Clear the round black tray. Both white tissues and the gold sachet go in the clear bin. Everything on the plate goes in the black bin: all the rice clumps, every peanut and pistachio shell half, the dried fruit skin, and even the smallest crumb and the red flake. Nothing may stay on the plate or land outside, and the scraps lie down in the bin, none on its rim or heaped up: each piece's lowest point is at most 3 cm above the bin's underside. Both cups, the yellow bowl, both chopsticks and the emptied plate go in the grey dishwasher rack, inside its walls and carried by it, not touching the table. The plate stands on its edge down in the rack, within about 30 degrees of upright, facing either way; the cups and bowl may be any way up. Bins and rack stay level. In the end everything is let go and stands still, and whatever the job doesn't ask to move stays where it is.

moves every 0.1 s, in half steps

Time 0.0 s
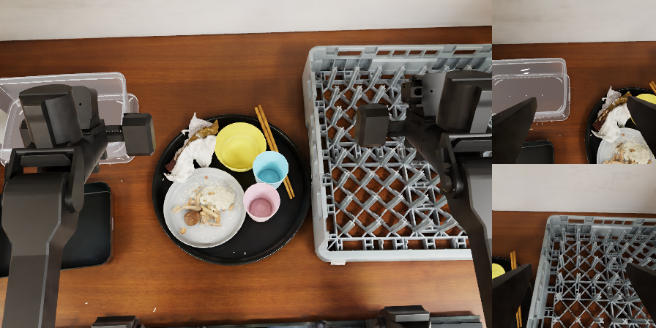C568 R566651343494564576600501506087 L444651339496565576600501505086

R489512494496502501493 L504508502497490494500
R475524488490504504493 L511514503496480487500
R450550472480510508485 L521534508491454470493
R432570462473516509486 L532548511488436460494
R421582456467520511477 L538560514485422451493
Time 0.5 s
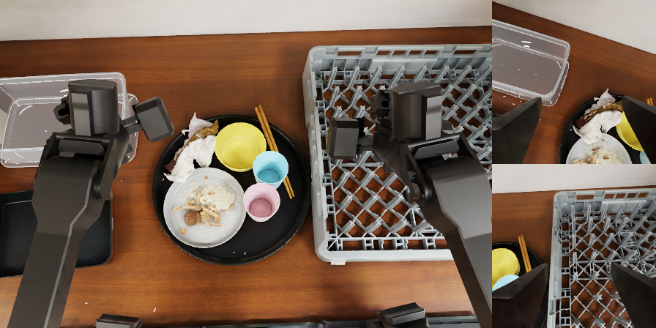C568 R555662336496575566600506498057 L449659341485572567590483539077

R417584454465520513490 L540560514484416447500
R416584453467520511477 L542564513482414445489
R416586453467520511494 L545566513482414445500
R416584453471516510492 L545564513484416447490
R416584453476514509508 L546564512482414445500
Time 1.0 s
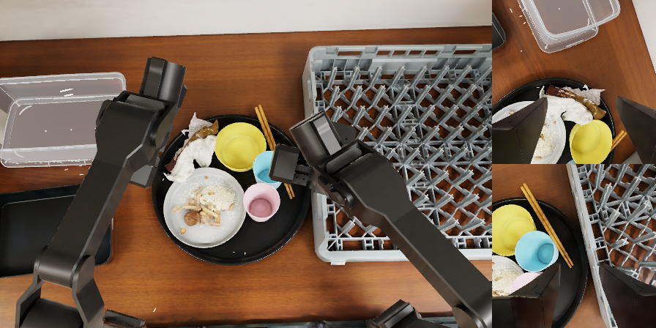C568 R534683324498590543597512479035 L458675344480589540526465590061

R416580455480512508500 L548564513482414445490
R420578457480512508500 L549564515482414445500
R440558468484508506500 L545560513484420450491
R460538477490504504500 L542554513485426451500
R482516492 L531540510489446464500
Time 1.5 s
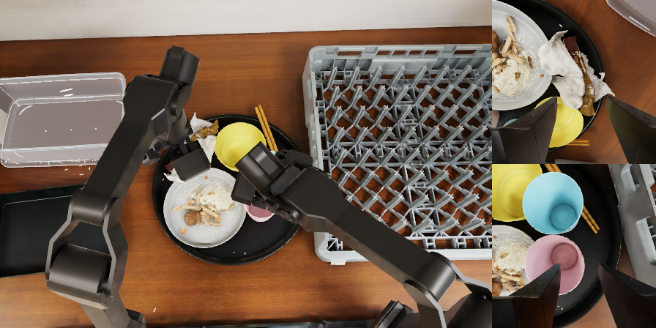C568 R519697315497595531595513471034 L467691346499598519449483584047

R493506498 L521526508492466477500
L510510505498484491500
L504504502500494497500
hold
hold
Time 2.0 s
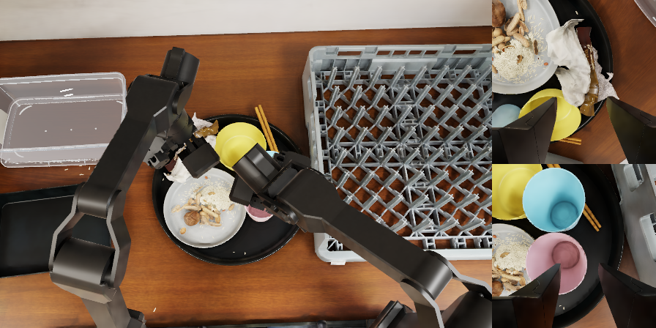C568 R518697315497595531595513470034 L469694347503599517439489578047

hold
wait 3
R504518499 L501518499490500501500
R504534496 L502536496481498503500
R504546499 L500560494476496506500
R501548501 L499570496473494506500
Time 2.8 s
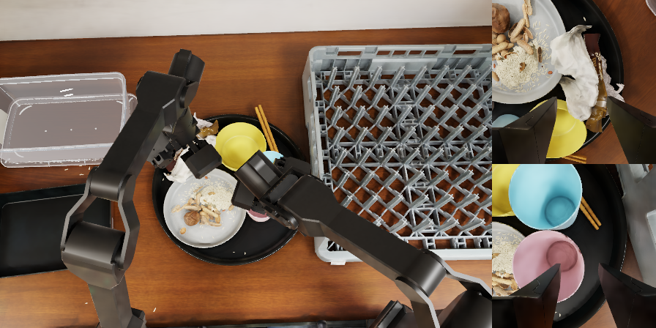C568 R519704315497595531595513470034 L469702346501600505438496578047

R501546501 L500564497484496504500
R500540500 L501554499
R500522500499502501466 L500550503
R500508500499502501466 L500550503
R499500501500500500481 L499546501
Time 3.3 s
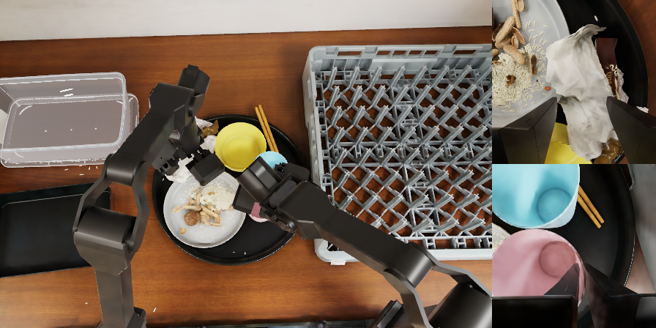C568 R519711315497595531594513470003 L469715346499600500437499578047

L500540500
L500524500500500500460
L500510500500500500460
R501480499 L500504500500500500467
R503462497 L500502500500500500478
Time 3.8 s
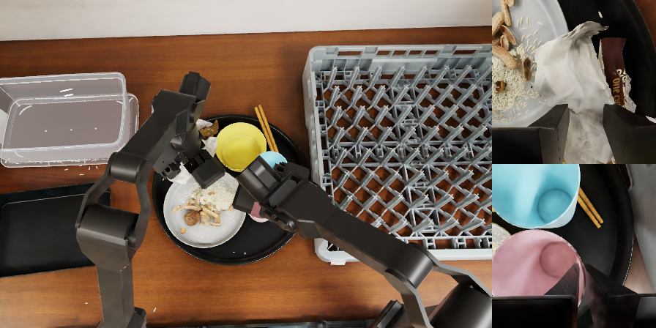C568 R520709315497595531595513470003 L469719346499600501437499578023

R513420493 L499502499497500500478
R523390487 L499502499497500500478
R522402488 L500484500500500500490
R519430491 L499464499
R507466496 L493426498511500498490
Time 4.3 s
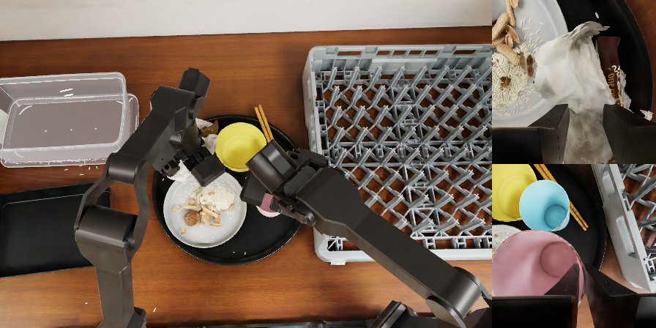C568 R524689313497595531594513470003 L469715346500600501437499578023

R501488499 L487398498521500494490
L489410500520500495490
L493436498514500498490
L496470498
L499490499
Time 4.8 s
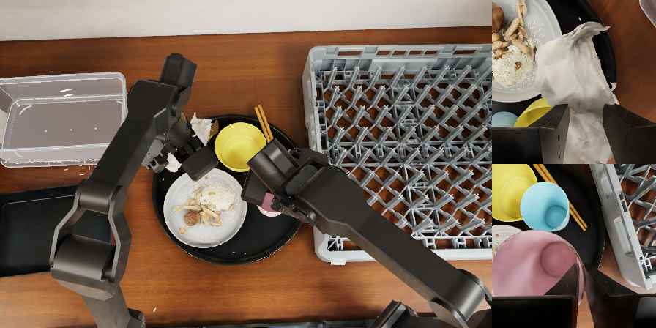C568 R524688312497595531594513470003 L468698346503599514437491577023

hold
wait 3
R521494502 L481492503500506503490
R542486507 L464484508500512506490
R587476512 L426466517498524513490
R617468515 L396456520498534518490
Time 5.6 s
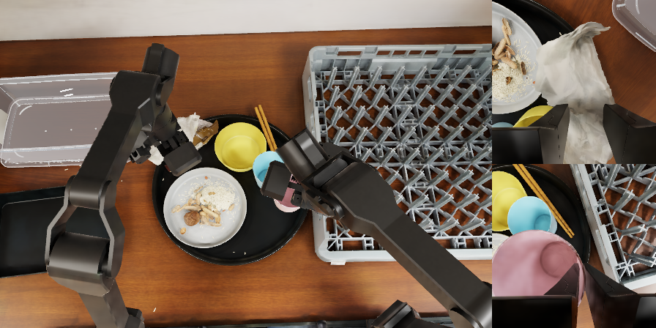C568 R536684314496595531594513469003 L457694349499599513447488584023

R638472517501500499497 L374452526499540523490
R639480519 L373462524498540524490
R642494519500500497497 L369476528498542524490
R641498520 L367488527498544524490
R642500519 L366496528498544524490
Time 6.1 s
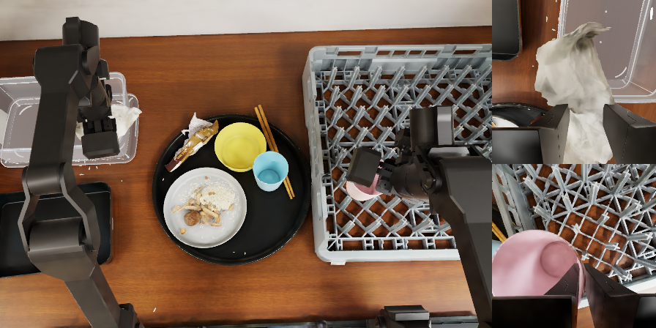C568 R572681319497595531594513469003 L425687356485598514483484597023

R644498520501498499497 L364496530498544524490
R628498518 L364498530499542525490
R614500515 L364498530499542525490
R565516511 L370500530496542525490
R529532505 L371502529496542525490
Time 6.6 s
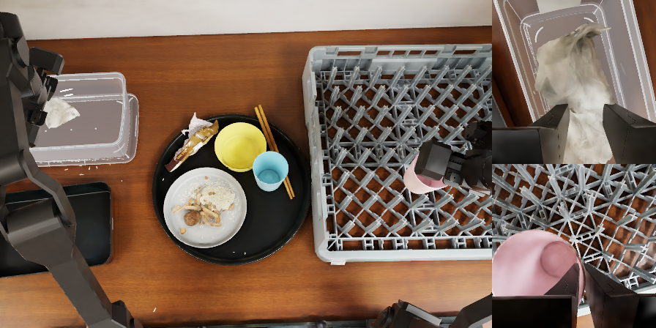C568 R598682323497595532594513470003 L395687363474595520520485597023

R503526503 L404530520492530512490
R501508501 L436558516489518502490
L464582511486506494490
L477592508486502491490
L484580504490500495490
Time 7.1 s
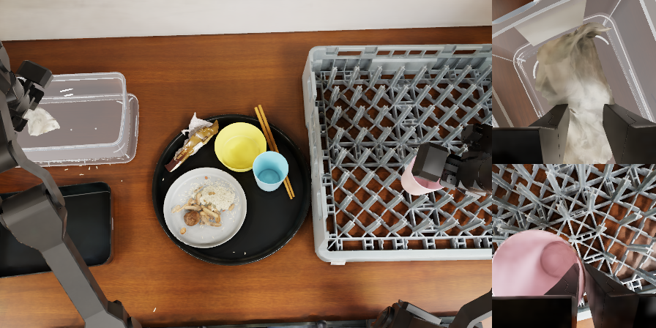C568 R598685323496595532594514470003 L380702366475596515535495594023

L490566504494500497490
L493546501
L497534500496500498490
L499518499
L500504500
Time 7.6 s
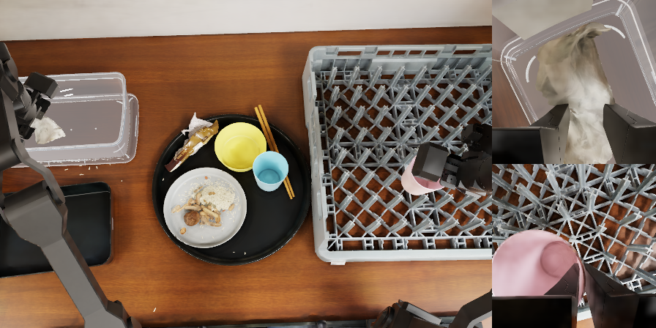C568 R598685323496595532594514470003 L378714366477597511534497594022

hold
hold
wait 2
R499506501 L500498500500500500530
R496512498 L500500500500500500530
R497526497 L500500500500500500527
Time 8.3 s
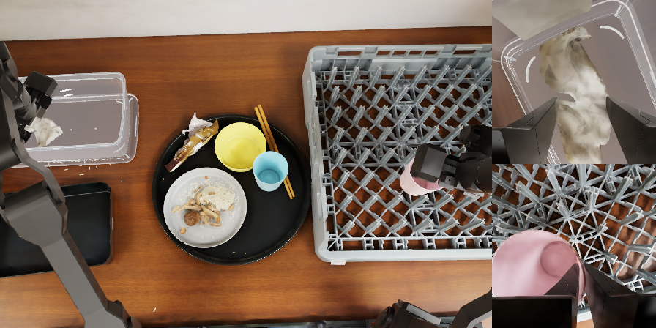C568 R597687323496595532594514470003 L378713366477597511534497594050

R500534500 L500502500499500499506
R500534500 L501478499504500502500
R500528500 L502458496510500505500
R500516500499500499521 L512430489517500509500
R500506500499500499521 L519410488522500512500
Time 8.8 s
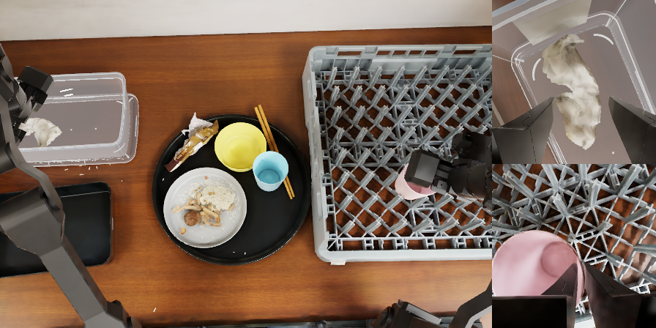C568 R597693323497595532595513470016 L379703365473594519535491593051

R500480497501500499518 L564438487517482501500
R500458494506500497500 L603474484509464489500
R492438494509500498500 L631498483505454482500
R480426494510500496500 L637504480505452482500
R439462505504496499500 L641504482506452480500
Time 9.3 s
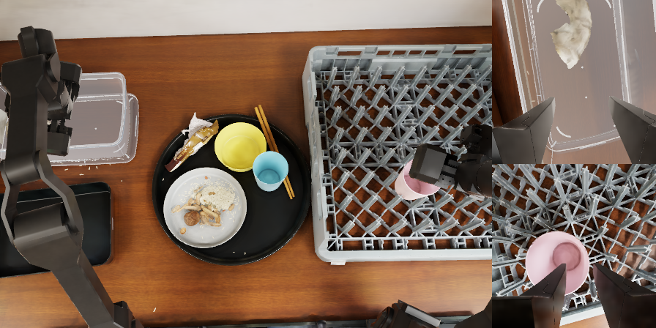C568 R594681322499593537595513472025 L406697361474595518502482598051

R405504514496492501500 L641504482506452480500
R379530522490488504505 L641502482506454480495
R372532526490490504505 L641500482506454480495
R366536526490490504506 L641502482505452479500
R366538526491490502500 L642502480505452479500
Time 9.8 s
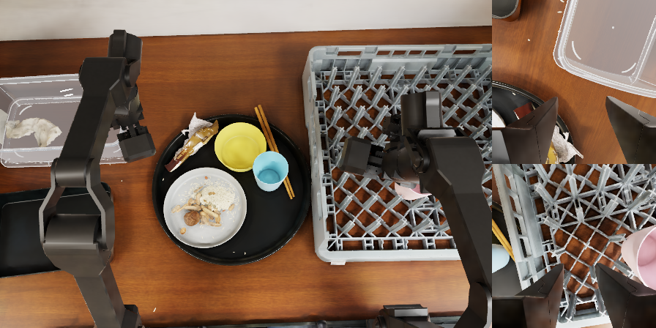C568 R563687328493595530597513479030 L441697357482597514460480589046

R366538526491490502500 L638502482505454482500
R366536526491490502500 L634500483505456482500
R369532526493492501500 L601498489503466486500
R372532526493494501500 L568500492502476490500
R404526517496496501500 L531500496500490497500
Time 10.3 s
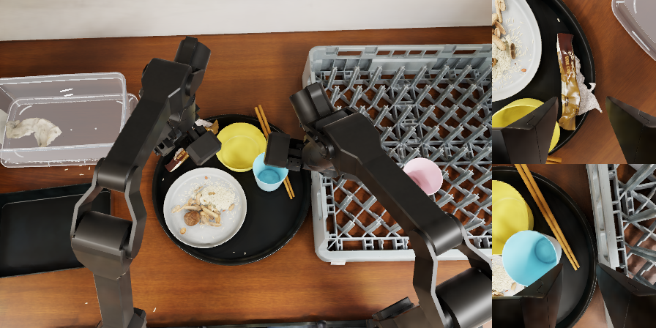C568 R531696334491597523598513486030 L466697353488598513434482573046

R434516511497496503500 L509500498
R473506506
R491502502
hold
hold
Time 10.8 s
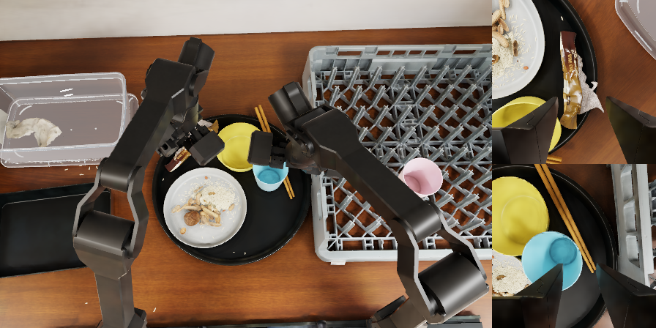C568 R525697335490597522598513487030 L467697353487598513433482572046

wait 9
R499518501 L501518501501498499500
R497536500 L499536501
R497548500 L497556503500496500500
R497550500 L497566503499494499500
R499544501 L500562503
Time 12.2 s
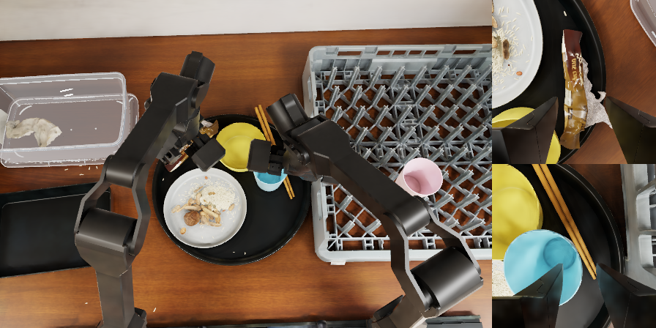C568 R525707335490597521598513487030 L466708353488598512431483570046

R499538501 L500554503
R499522501500500500469 L501550501
R500510503500500500469 L500552500
R501502501500500500483 L500544500
L500540500
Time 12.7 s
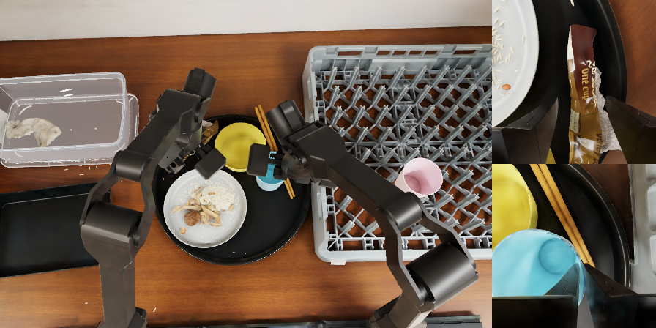C568 R525711335490597521598513487002 L466720353488599512431483570046

L501522501500500500460
L500512500501500501460
R499484499 L500504500500500500469
R501468499 L500500500500500500490
R513438496 L500498503500500500492
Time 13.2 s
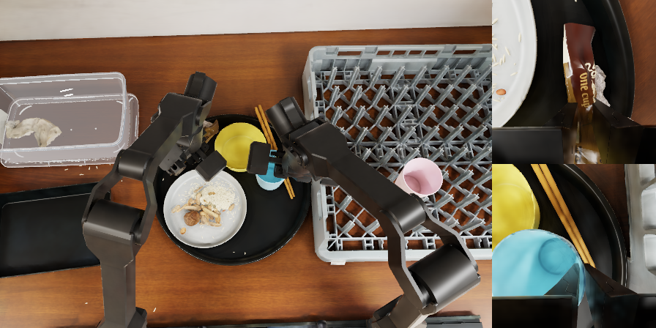C568 R525707335490597521598513487002 L466722353488598512431483570009

R520416495 L500502500500500500492
R520426495 L500482500500500500493
R514446495 L499464499
R504474496 L492424500
R501490499 L487398498
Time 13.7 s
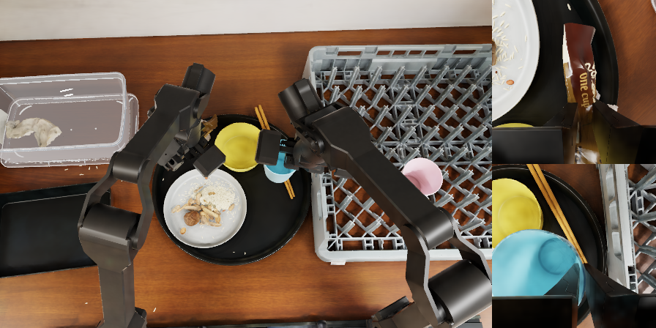C568 R529694334490597521598513487002 L466712353488598512430482570008

L489408500
L492434497
L496472498
L500490500
hold
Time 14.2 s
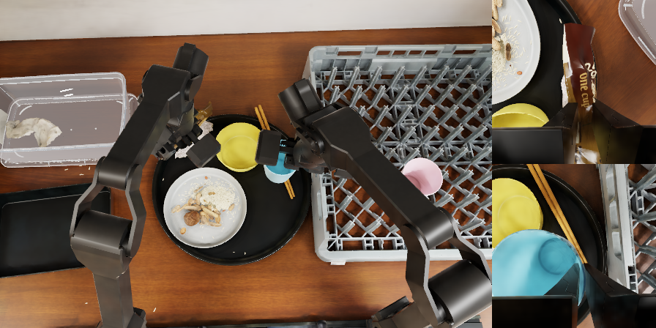C568 R529694334490597521598513487002 L464701353487598512430483570008

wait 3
R514482503 L494480500
R528466507 L492460500501504501493
R566442515501502499498 L479424503500508503493
R595428521 L466402507500508503493
R623450528 L427428518498530510493
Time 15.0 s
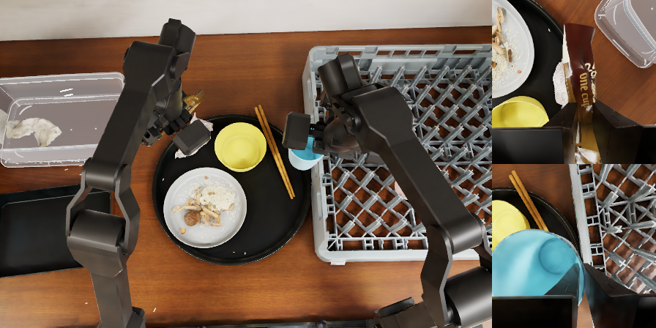C568 R544682338491597522598513486002 L459686355487598513435481574008

R635480531 L394468524494550517493
R639500533499498499498 L373498533494560520493
R640498534 L366504534494560520493
R639498536 L363508534494560520493
R640498534501500499498 L364508535492560521493
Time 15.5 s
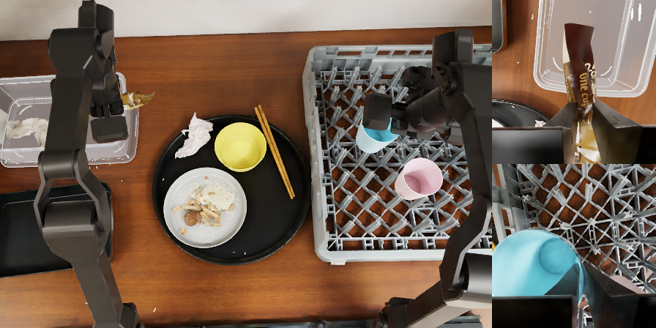C568 R579681347490597522598513486002 L427685363480597515483481597008

R626500531 L373514533492558518493
R612502527 L380518532492558518493
R566516518 L417550522488536508493
R528532507 L453576514485512498493
R501526501 L478592509483500494493
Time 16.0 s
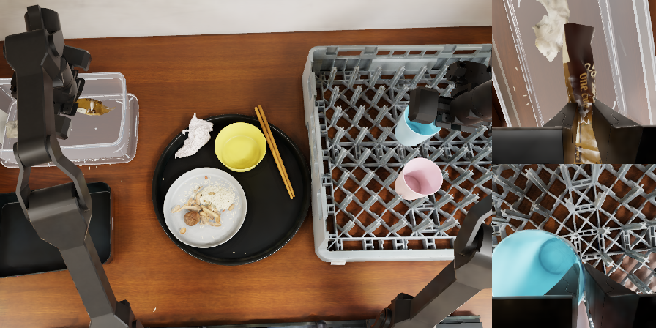C568 R598685351490597523598513487002 L406697369479597512515491599008

R500510500 L483594508486500494493
L486580505489500497493
L490572504489500497493
L494550503492500497493
L497534503494500497493
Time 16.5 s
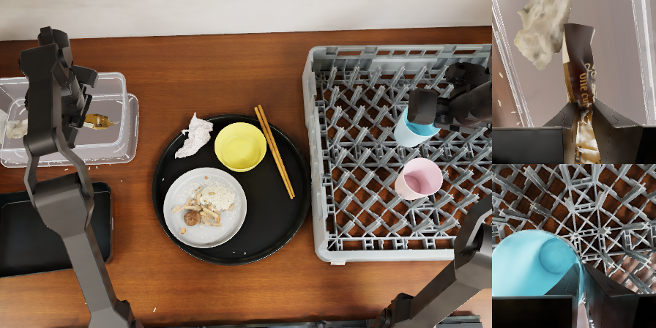C568 R598685351490597523598513486002 L403715370482598503514500599008

L500516500
hold
hold
hold
hold
R497506500 L499498501500500500540
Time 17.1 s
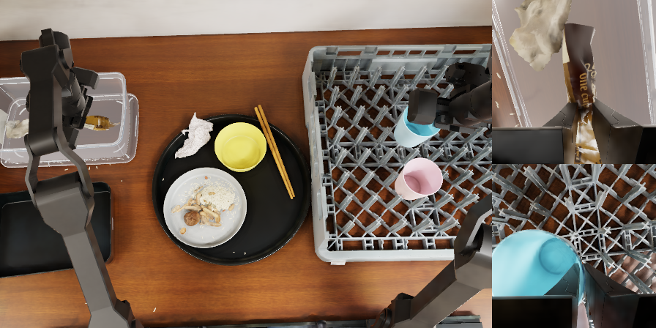C568 R598685351490597523598513487002 L403716369483599502514500599012

R497510500 L500500500500500500540
R499524501 L500500500500500500533
R501534501 L499502499500500500512
R501534501 L500480497504500502500
R501528501 L502464496508500503500
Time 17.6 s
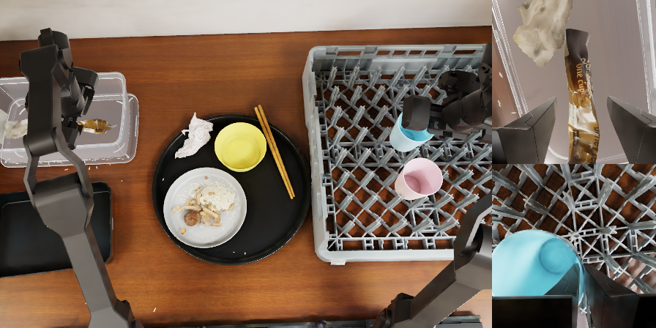C568 R597692351490597522598513487002 L403714369483598503514499599048

R501516501500500500521 L503428494517500506500
R500504500500500500521 L502406490522500509500
R500478497503500497518 L502416490521500508500
R500458497506500497500 L503444494514500506500
R492434494509502498500 L502478496
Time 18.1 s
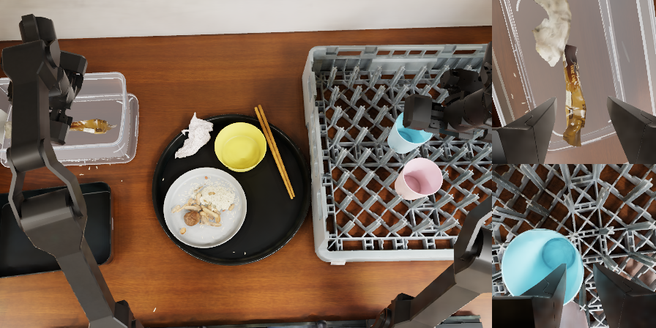C568 R597688351491596525598512487024 L404697368477596518515486598048

R482424492511502498500 L501494499
R438460492508512503500
R401502493501520507500
R373530495498526510500
R367532492500528508500
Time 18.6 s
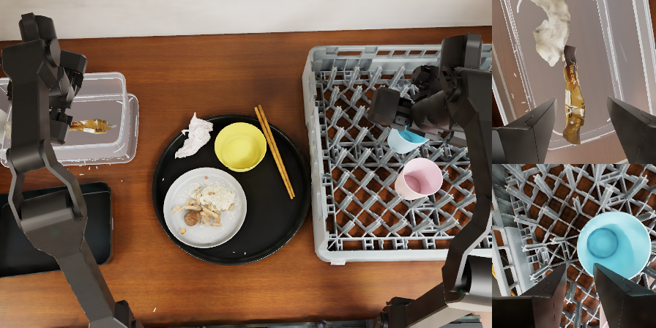C568 R576684349492595529595516474024 L404696368477596518515485598048

R363534493501528510506
R363534493500528511506
R363536493500526511506
R363534493498528510500
R366540493500526508500
